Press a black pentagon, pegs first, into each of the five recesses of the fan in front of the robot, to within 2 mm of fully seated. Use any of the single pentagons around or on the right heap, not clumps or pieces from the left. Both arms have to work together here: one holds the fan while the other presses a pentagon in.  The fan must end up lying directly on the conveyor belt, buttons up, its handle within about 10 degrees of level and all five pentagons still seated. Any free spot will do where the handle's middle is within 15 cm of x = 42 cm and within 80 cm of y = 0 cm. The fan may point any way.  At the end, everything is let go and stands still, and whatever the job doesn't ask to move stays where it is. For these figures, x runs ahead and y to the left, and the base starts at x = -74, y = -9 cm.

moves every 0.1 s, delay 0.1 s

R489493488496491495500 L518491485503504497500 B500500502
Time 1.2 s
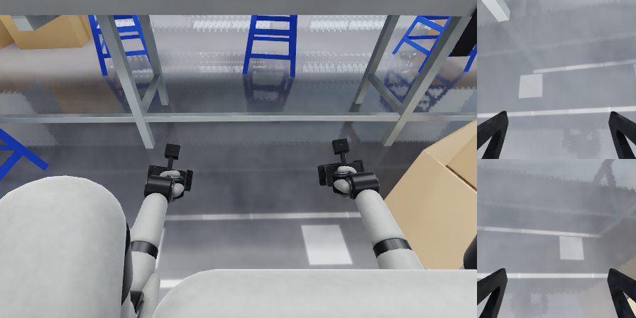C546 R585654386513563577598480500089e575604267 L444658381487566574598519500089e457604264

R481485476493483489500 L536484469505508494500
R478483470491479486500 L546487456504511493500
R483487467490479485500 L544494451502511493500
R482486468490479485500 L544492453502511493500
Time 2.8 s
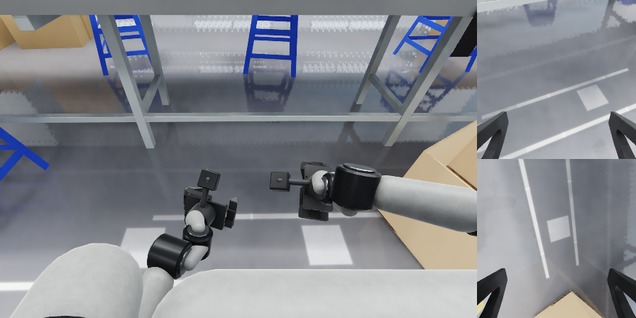C546 R545629340496591541513460591089e610560276 L489635344529545584594501467089e451605222

R494488497499493495500e494474514 L500502499
R501494502501497497500 L501501499
R501497503
R502500502
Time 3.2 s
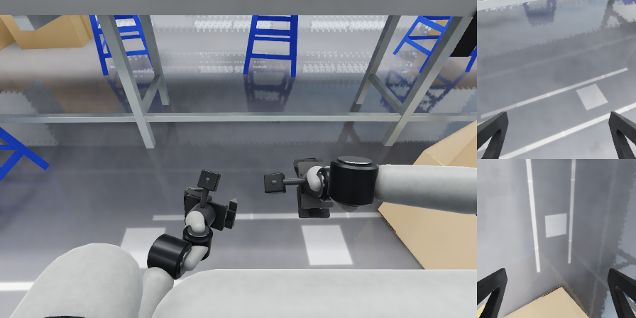C546 R542624337499592538499462592089e608550281 L489635344529546584594501467089e451605222

R502501502
R502501501
R502500501
hold
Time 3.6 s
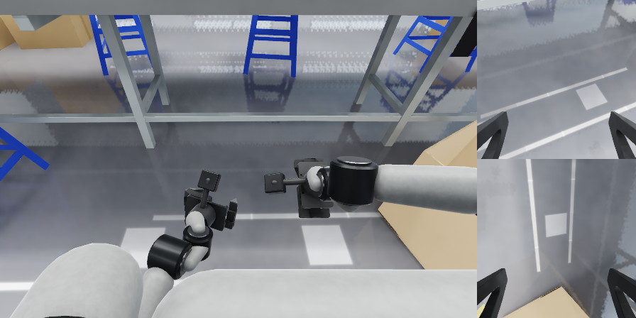C546 R543624337499593538499462593089e608550281 L489635344529546584594501467089e451605222

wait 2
R501493501e499493501 L500493500e500493500
R501486500e499486501 L500486500e500486500
R501479500e499480501 L500479500e500479500
R500475501e499476501 L500475500e500476500
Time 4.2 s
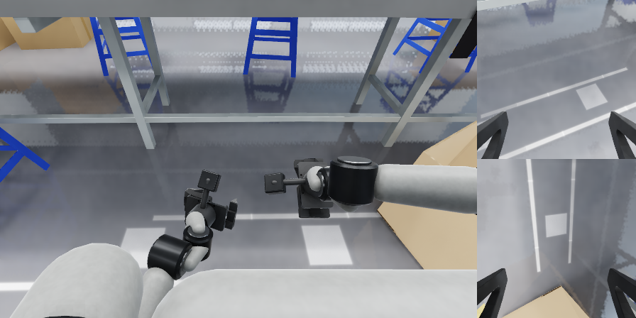C545 R543621341499593538500462593089e608547284 L490632348530546583594501466089e450602227

R499475500e499476501 L500474500e500475500
R499475500e499476501 L500474500e500475500
R500475500e499476501 L500475500e500475500
R501475500e500475500 L499475500e500475500
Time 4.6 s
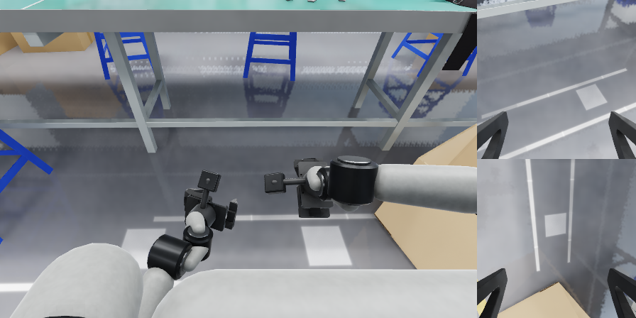C546 R541625338499593538500462593089e606551281 L487636345530546583594501466089e447606224

R501475500e500476500 L500475500e500475500
R500475500e499476501 L500475500e500475500
R500475499e499476501 L500474500e500475500
R500475500e499476501 L500474500e500475500
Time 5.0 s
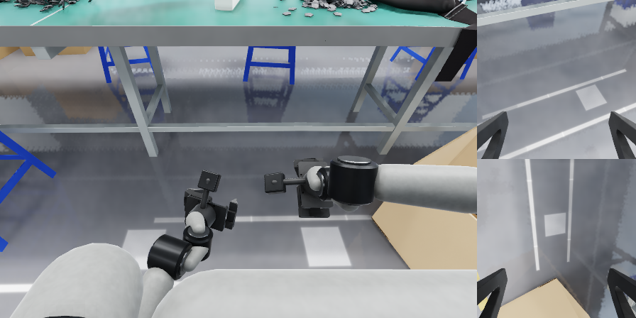C546 R539627341499593538499462593089e604553285 L485638348529546584594501467089e446608226

R500475500e499476501 L500475500e500475500
R500475500e499476501 L500475500e501475500
R501475500e500475500 L500475500e501475500
R501475500e500476501 L500475500e500475500
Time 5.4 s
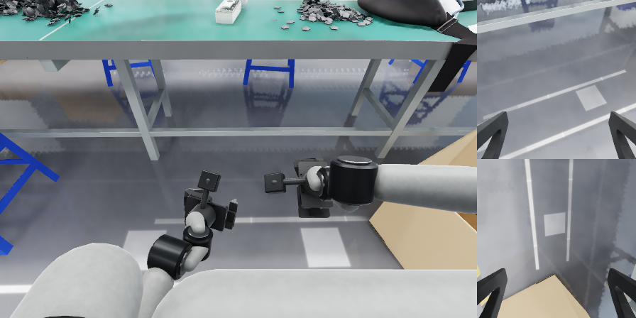C546 R542622340499593538499462593089e607548283 L488634346529546584594501467089e449603225

R500475500e499476501 L500474500e500475500
R500475500e499476501 L500474500e501475500
R500475500e499476501 L500475500e501475500
R500475500e499476501 L500475500e500475500
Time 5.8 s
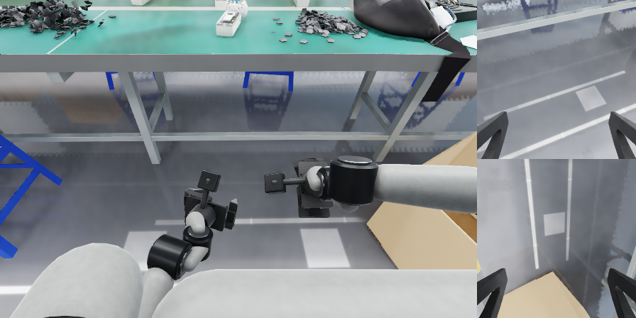C546 R543623340499593538499462593089e608549283 L489635346529546584594501467089e450604225

R500475500e499476501 L500475500e500476500
R501475500e500476500 L500475500e501476500
R501475500e500476500 L499475500e501475500
R500475499e499476501 L499475500e500475500
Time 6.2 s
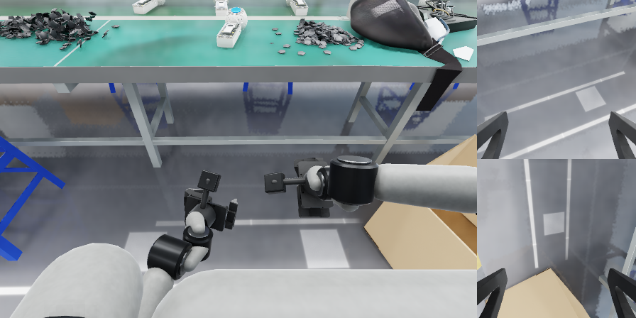C545 R541623340499592538500462592089e607549283 L488635346530546584594501466089e448604225

R500475499e499475501 L500475500e501475500
R500475499e499476501 L500476500e501475500
R499475500e499476501 L500475500e501475500
R499475500e499476501 L500474500e500475500
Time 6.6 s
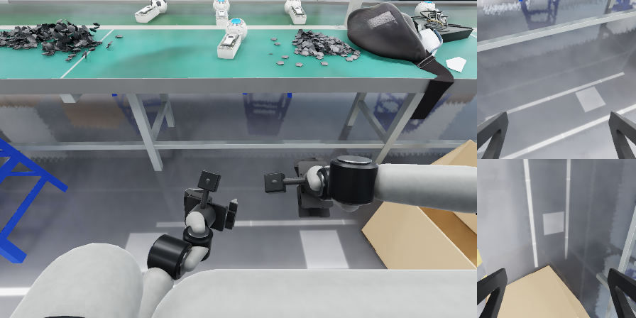C546 R540624340499592538500462592089e605549282 L487635347530546583594501465089e446605226

R500475500e499476501 L500475500e500475500
R501476499e500476500 L499475500e501475500
R501476499e500476500 L500475501e501475500
R501475500e500475501 L500475500e501475500
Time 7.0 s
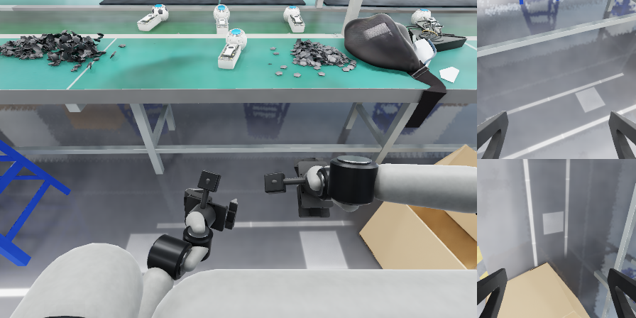C546 R542622341499592538499462592089e607548285 L488633348529546584594501467089e449603226

R501475500e500475501 L500474500e500475500
R500475500e499476501 L500475500e500476500
R500475500e499476501 L500475500e501476500
R500475499e500476500 L500475500e501475500
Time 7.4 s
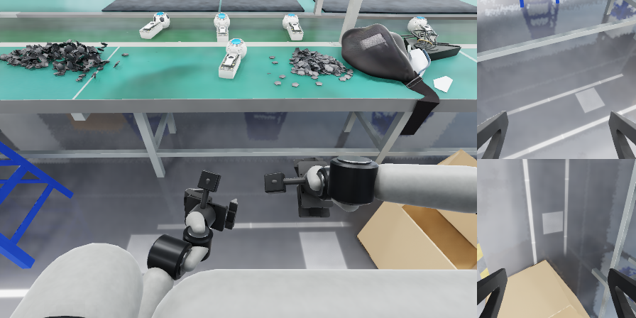C546 R542621339499592538499462592089e608546283 L489632346530546584594501466089e449602225

R500475499e500476500 L499475500e500475500
R500475499e499475501 L499475500e500475500
R501475500e499475501 L500475500e501475500
R501475499e500476500 L500475500e501475500
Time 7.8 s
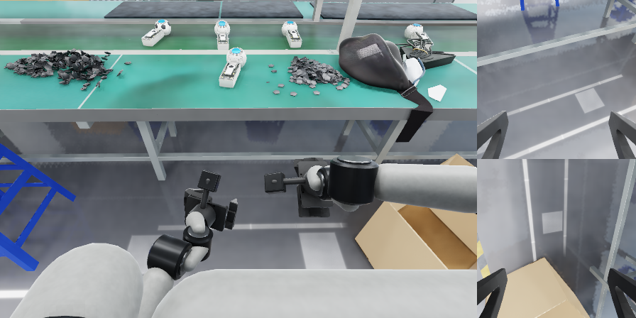C545 R542622342499592538500462592089e607548285 L488634348530546584594500466089e449603227

R500475499e500476500 L500475500e501475500
R499476499e499476501 L500475500e500475500
R500475500e499476501 L500475500e500475500
R501475500e500476500 L500475500e501475500
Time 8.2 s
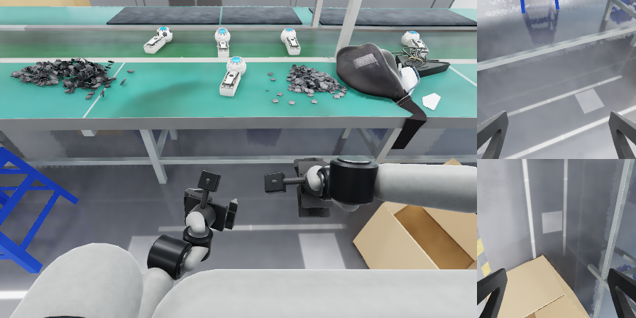C546 R541622339499592538500462592089e606548282 L487633346530546584594500466089e448603225

R501476500e500476500 L500474501e501475500
R500475499e499476501 L500474501e501475500
R500476499e499476501 L500474500e500476500
R500475500e499476501 L500475500e500476500
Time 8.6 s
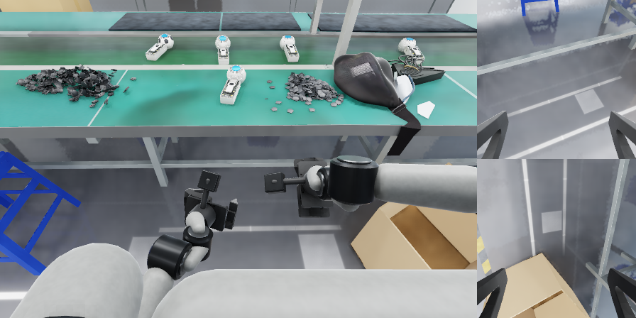C545 R541623339499592538499462592089e606548283 L487634346530546584594500466089e448604224

R500476500e499476501 L500476500e501476500
R500475499e499476500 L499475500e501475500
R501475499e500476500 L499474500e500475500
R501475499e500476500 L500475500e501475500
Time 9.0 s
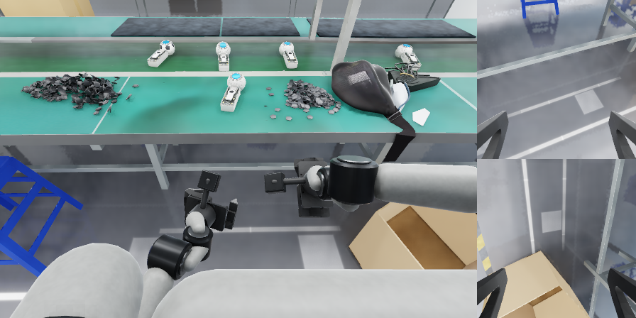C545 R543622338500592538501462592089e607548281 L489634346531546583594500465089e448603225

R500475500e499476501 L500476500e501475500
R499475500e499476501 L499475500e501475500
R499475500e499476501 L500475500e500475500
R500475500e500476501 L500475500e500475500
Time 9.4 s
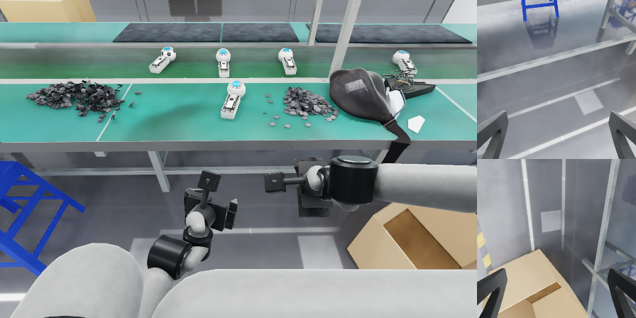C546 R542623340500592538500462592089e606549283 L488634347531546583594500465089e447604226

R501475499e500475500 L500474500e501475500
R501481499e500481500 L500481500e501481500
R500488500e499489501 L499488500e501488500
R500494499e499495500 L499494500e501494500
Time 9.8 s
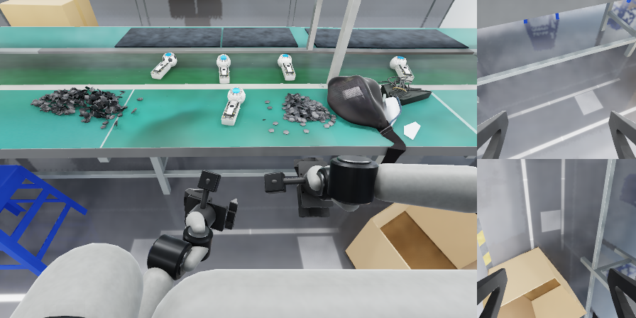C546 R538623339499592538500462592089e603549282 L485635346530546583594500466089e444604225

R500496499e500496500 L500496500e501495500
R500497499e499497500 L500496500e501496500
R500496499e499497500 L500496500e501496500
R501496499 L500496500
R501496500 L500496500
R500496500 L500496500
R499496500 L500496500
R500496500 L500496500
R500496500 L500496500
R500496500 L500496500
R499496499 L500496500
R500496499 L500496500
R500496500 L500496500
R500496500 L500496500
R500497500 L500496500
R500497500 L500496500
R500489500e499489501 L500489500e500489500
R501482500e499482501 L500482500e500482500
R501477500e499477501 L500477500e500477500
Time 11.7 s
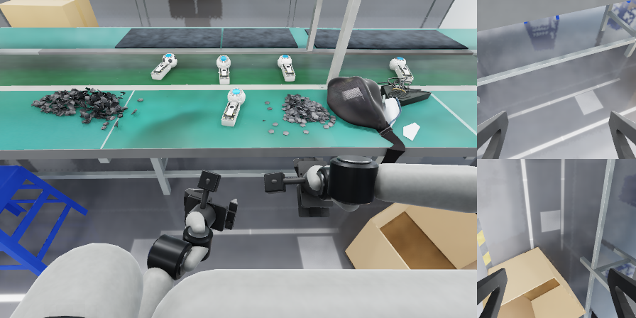C546 R538623339499592538500462592089e603548282 L485634346530546583594501466089e444604225

R500476500e499476501 L500475500e500476500
R500475500e499476501 L500475500e500475500
R500475500e499476501 L500475500e500475500
R500475500e499475501 L500476500e500475500
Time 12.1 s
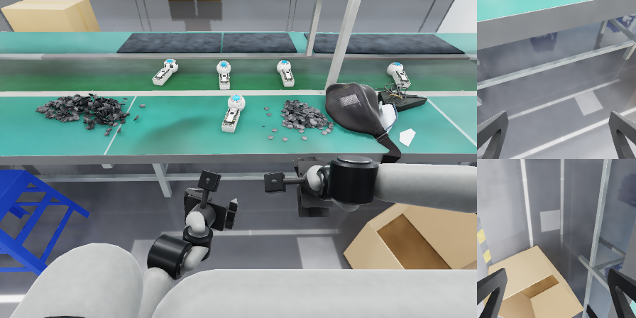C546 R542621340499592538500462592089e607547283 L488633346530546584594501466089e449603225

R500475500e499475501 L500476500e500475500
R500475500e499476501 L499476500e500475500
R500475500e499476501 L499476500e500475500
R500475500e499475501 L500476500e500475500
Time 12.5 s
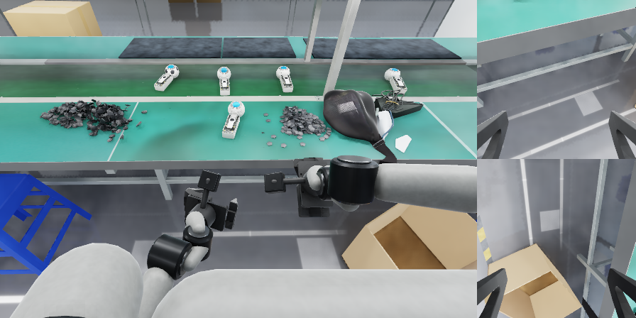C546 R543622341499592538498462592089e609547285 L490633346529546584595501468089e452603225

R500475501e499475501 L500475500e500475500
R500475501e499475501 L500476500e500475500
R500475500e499475501 L500476500e500475500
R500475500e499475501 L500476500e500475500
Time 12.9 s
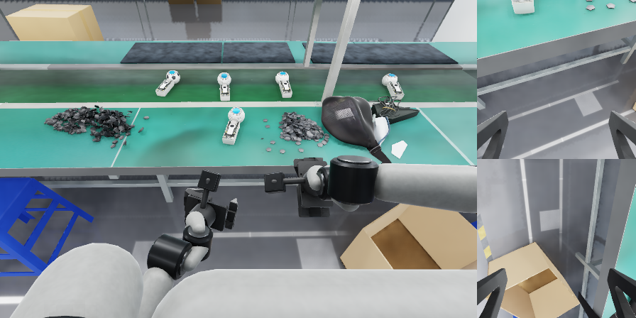C546 R540621338499592538500462592089e605546281 L487632345530546583594501466089e446602224

R500475500e499476501 L500476500e500475500
R500475499e499476501 L500476500e500475500
R500475500e499476501 L500476500e500475500
R500482500e499483501 L500483500e500482500
